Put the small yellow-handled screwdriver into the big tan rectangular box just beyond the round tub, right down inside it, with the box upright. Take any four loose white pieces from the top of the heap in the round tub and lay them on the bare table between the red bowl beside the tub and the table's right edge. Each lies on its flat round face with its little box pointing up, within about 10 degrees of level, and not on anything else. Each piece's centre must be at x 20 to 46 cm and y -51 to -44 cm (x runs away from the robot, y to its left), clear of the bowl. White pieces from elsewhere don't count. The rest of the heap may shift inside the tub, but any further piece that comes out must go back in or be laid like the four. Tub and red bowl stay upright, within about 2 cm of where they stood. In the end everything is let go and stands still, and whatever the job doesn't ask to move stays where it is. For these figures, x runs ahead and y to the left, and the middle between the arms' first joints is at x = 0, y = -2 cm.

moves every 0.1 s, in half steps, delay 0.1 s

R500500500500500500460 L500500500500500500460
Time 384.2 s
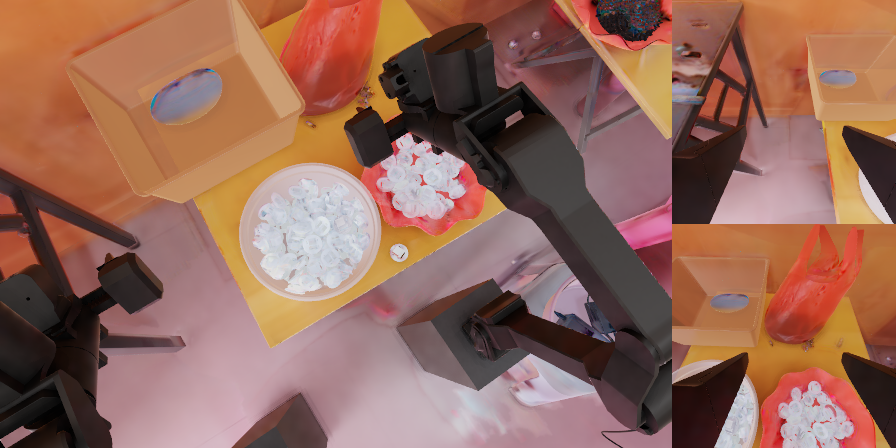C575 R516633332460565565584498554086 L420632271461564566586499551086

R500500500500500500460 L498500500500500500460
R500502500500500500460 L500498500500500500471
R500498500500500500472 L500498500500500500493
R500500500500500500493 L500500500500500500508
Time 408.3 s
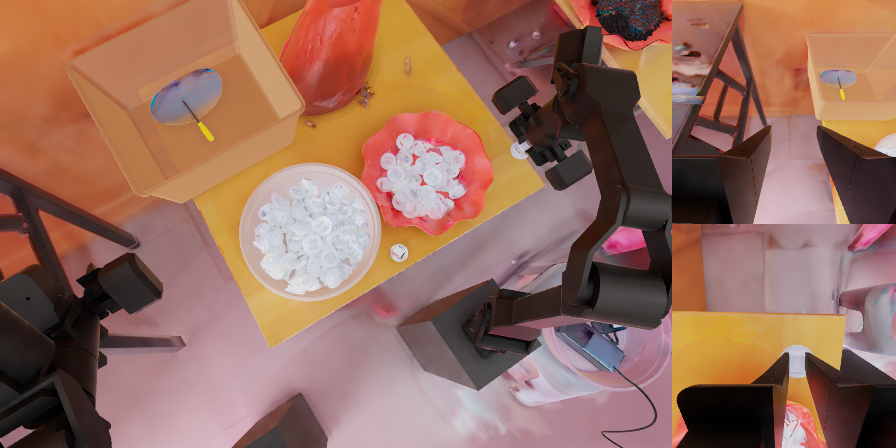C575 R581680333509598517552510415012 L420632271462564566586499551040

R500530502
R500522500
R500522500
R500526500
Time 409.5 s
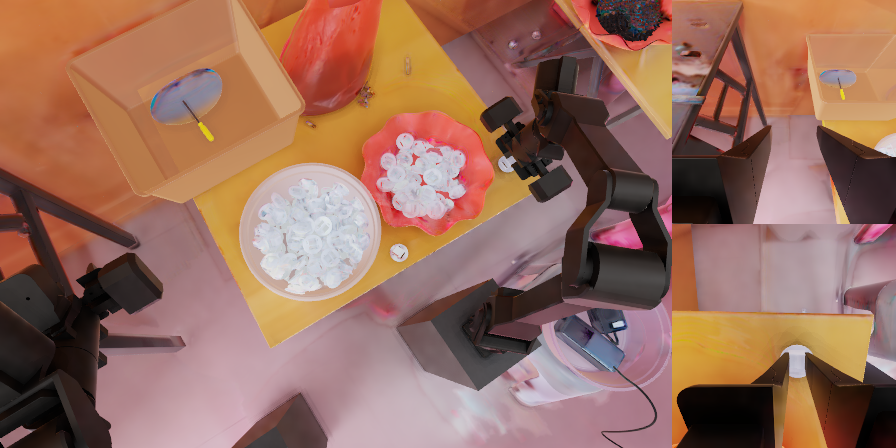C575 R581694333509598518552510415011 L420632271462564566586499551040

R500512500
R500508500500500500514
R500502500500500500514
R500500500500500502513
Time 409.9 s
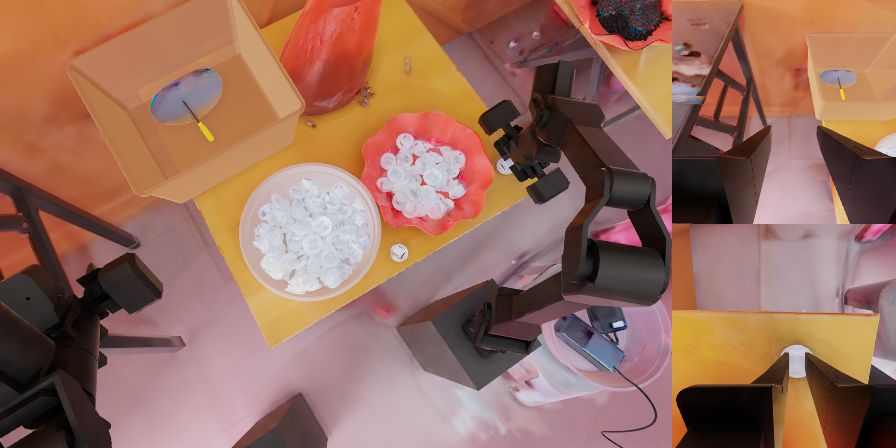C575 R581696333509598517552510415020 L420632271462564566586499551040

hold
hold
hold
hold
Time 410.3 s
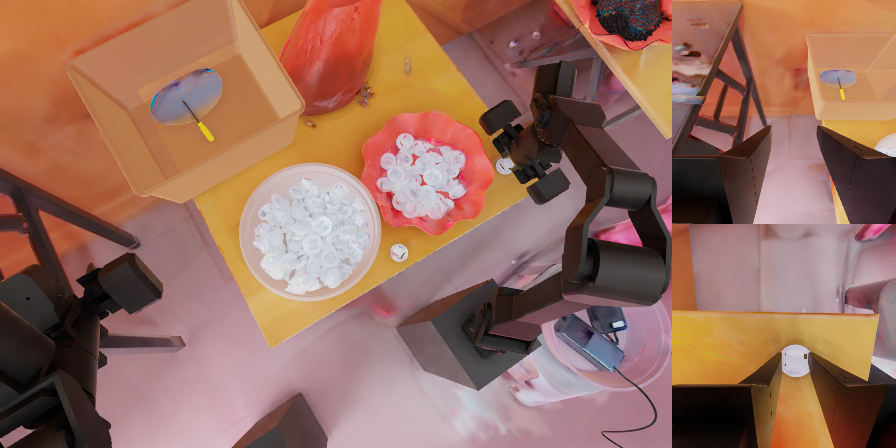C575 R582696333508598517552511415024 L420632271462564566586499551040

hold
R500488500
R500476500
R498470498
R498470498
R498470498
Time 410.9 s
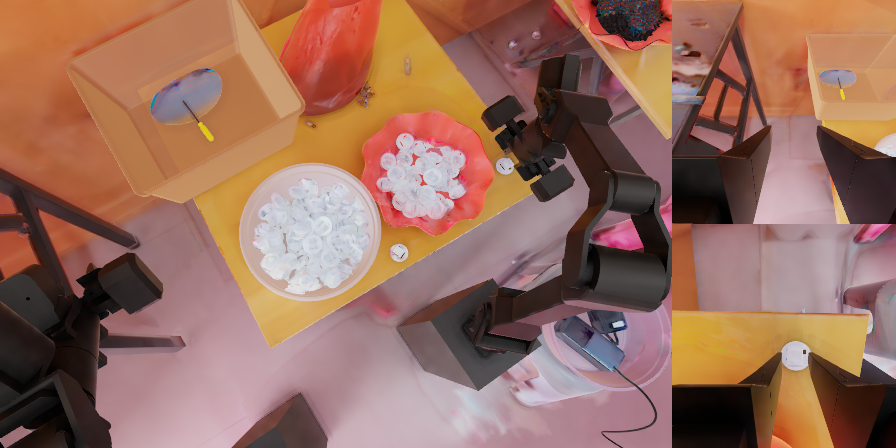C575 R581692333508598517552511415024 L420632271462564566586499551040

R500470500
R500470502
R500468502
R500470500
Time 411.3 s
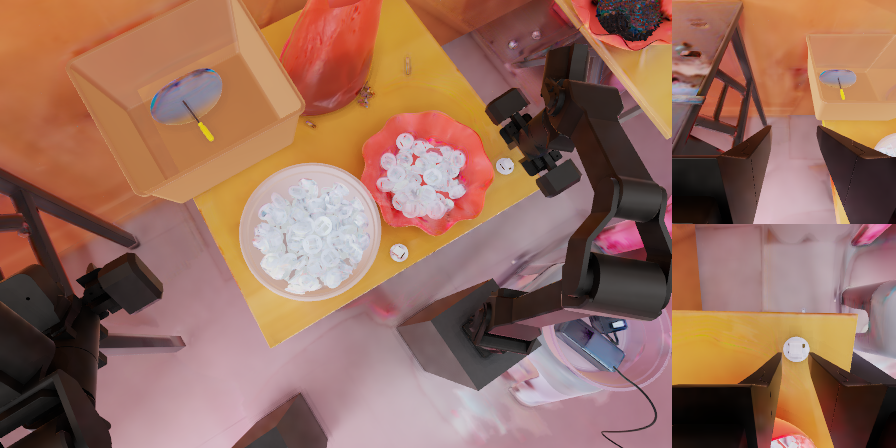C575 R581685333508598517552511415024 L420632271462564566586499551040

R500474500
R500474500
R500472500
R500468502
